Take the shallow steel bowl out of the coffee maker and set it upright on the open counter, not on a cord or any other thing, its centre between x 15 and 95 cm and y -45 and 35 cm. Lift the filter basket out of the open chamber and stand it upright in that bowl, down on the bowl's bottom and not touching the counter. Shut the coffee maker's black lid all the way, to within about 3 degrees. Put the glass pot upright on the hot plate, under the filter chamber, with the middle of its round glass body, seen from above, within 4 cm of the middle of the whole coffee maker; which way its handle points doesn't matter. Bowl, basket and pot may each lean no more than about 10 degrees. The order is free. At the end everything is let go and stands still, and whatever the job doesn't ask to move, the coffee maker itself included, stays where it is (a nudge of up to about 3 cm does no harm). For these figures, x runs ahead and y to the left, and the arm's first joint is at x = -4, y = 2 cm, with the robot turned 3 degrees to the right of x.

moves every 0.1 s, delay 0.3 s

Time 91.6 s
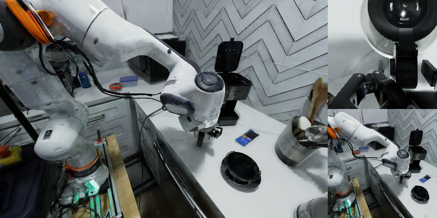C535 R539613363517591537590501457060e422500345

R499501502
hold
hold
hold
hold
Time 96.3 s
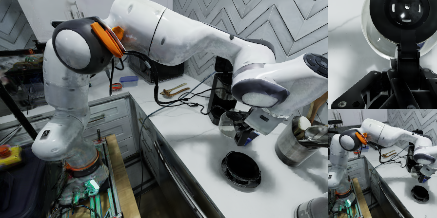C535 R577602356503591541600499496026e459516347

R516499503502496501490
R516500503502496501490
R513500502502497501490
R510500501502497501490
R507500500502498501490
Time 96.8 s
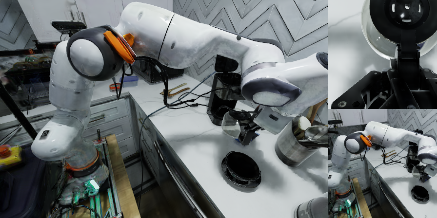C535 R582601357501591541600499501026e464520347

R506500499
R505499499
R504499500
R504500500
R503500500
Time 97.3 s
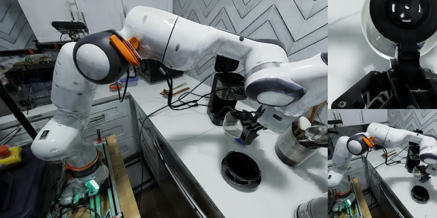C535 R583602357500591541600499502026e466522347

R502501501
hold
hold
hold
hold
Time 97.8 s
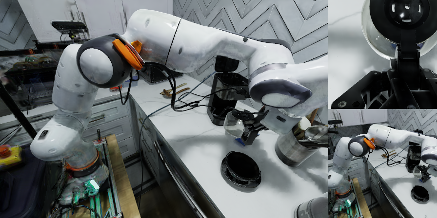C535 R585602357499590543600500503026e467523346

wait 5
R498499508
R498499516
R497499529
R497499539
R497499544
R497499545499503500490
R496500543499504500490
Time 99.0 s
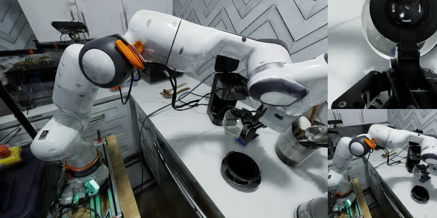C535 R584602362498590543600500505026e468524347

R496500540499504500490
R495501535498504500490
R495501530498504499490
R495501520498504499490
R495501516498503499490
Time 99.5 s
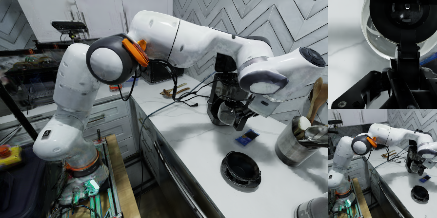C535 R584601379497590544600500506026e467524352

R495501513498503500490
R495501512498503500490
R496501509498503499490
R497501508498503499490
R497502507498504499490
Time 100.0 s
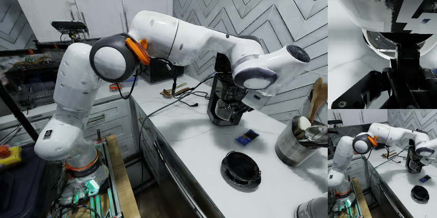C535 R584601388497590544600501506026e467523354

R497503508498504499490
R497503507498504499490
R496504505498503499490
R496506503498503499490
R496505501498503500490
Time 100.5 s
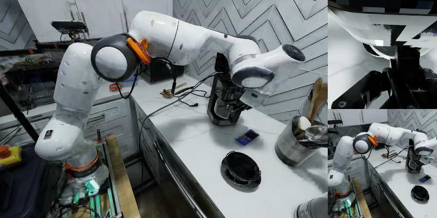C535 R584602391497590544600500506026e467523355

R497504500498503500490
R497503500498503499490
R498502500498503499490
R498502500498503499490
R497502500498503499490
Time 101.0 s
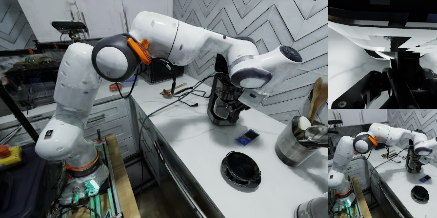C535 R583603392497590544600500505026e467523356

R497501500498502500490
R496500499
R497500498
R498500498
R500500498
hold
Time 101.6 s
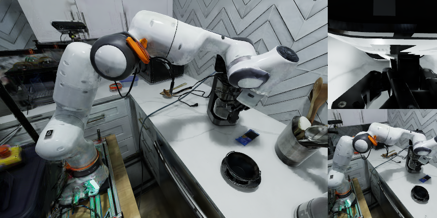C535 R583603392498590543600500503026e466523356

hold
hold
R501500500500500500529
R501500500500500500529
R501500500500500500529
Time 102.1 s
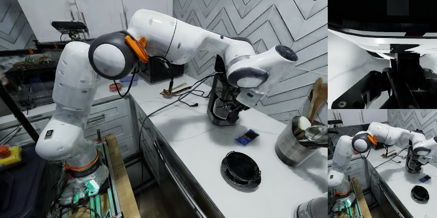C535 R582603392498590543600500503026e465522356

R501502500500500500520
R501505500500500500510
R500507500
R500507500
R501506500
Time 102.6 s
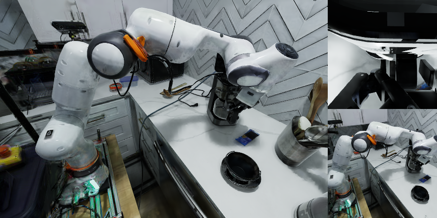C535 R582602392499590543600499503055e465522356

R501505500
R502503500
R501501500
hold
hold
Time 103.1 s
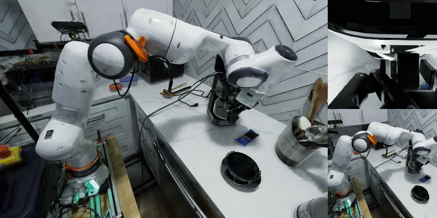C535 R582603392499590543600500503055e465522356

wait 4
R501494498
R501489495
R500474489
R498461482
R487449478498500497492
R478443477496500494492
R461443482494500489481
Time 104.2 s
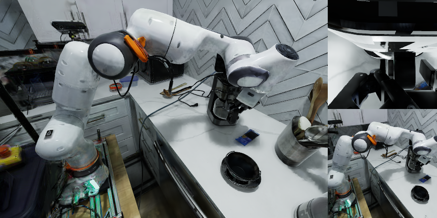C535 R584600391500590543600498502055e463520355

R445446486492500486486
R436452494491501482477
R431456500491501481487
R432461507492502481478
R437464512492502482488
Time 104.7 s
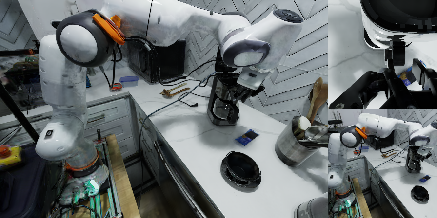C535 R579580385513592538599485503033e451511353

R446466519493502483484
R454468525493502483492
R465469533493502484490
R474470539494503485500
R484474541495503488500
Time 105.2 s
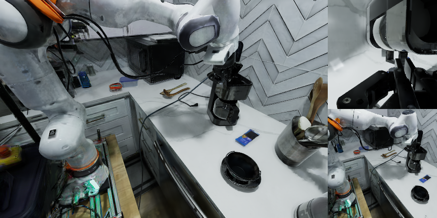C535 R560562392538588527591459506004e421500348

R492478539496503490500
R498481536497502491500
R503482535497503492500
R506480536497503492499
R509478539497503493499
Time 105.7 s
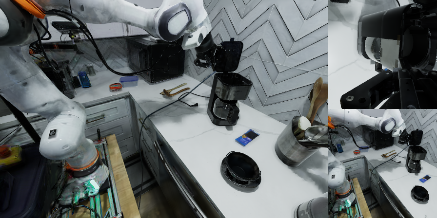C535 R553551410553582521583445509001e410499348

R511483528498503495499
R513484529498503495499
R515483530498503494499
R515480537497503493499
R514484529498502495499
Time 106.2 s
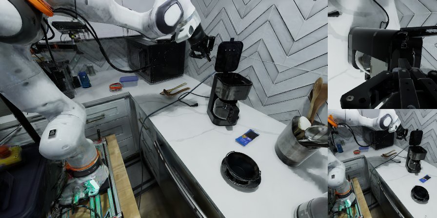C535 R552545422560578519578438510001e411499351

R516484530498503496499
R518483530498503495499
R518482531498504495499
R525484531498503496499
R530486526498503497499
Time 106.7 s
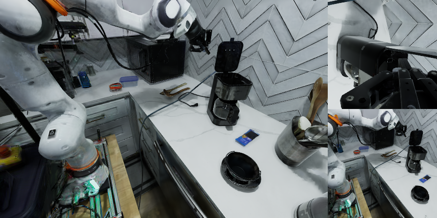C535 R554539436567572516571431513001e416500355

R531489518499503498499
R533493511499504500499
R532496505499504500499
R529497503500503501499
R525497502
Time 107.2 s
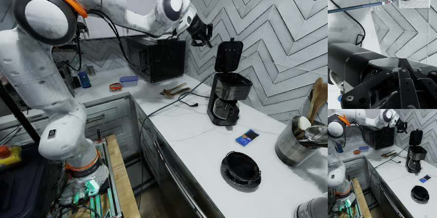C535 R560535446571569515568428514001e425501358

R522497500
R519497498
R518497497
R517498497498502500499
R517498497498502500499
